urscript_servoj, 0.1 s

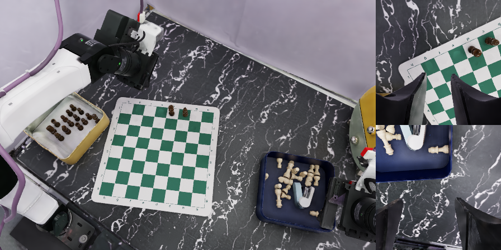R joints 7 100 88 -61 -4 -9, 355 -253 157, 31 10 -95, 31 -95 0, 69. L joints 2 100 83 -40 1 1, 415 321 150, 56 1 -83, 2 -100 0, 32. Camera 143 -8 768, 33 22 -92, 54 -84 -1
servoj([0.1264, 1.7382, 1.5320, -1.0575, -0.0720, -0.1554]) # right
rq_move(64) # right
servoj([0.0332, 1.7371, 1.4409, -0.6929, 0.0161, 0.0233]) # left
rq_move(166) # left

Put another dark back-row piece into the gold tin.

rq_move(63) # right
servoj([-0.1527, 1.8362, 1.4498, -0.5948, -0.1165, -0.1532]) # left
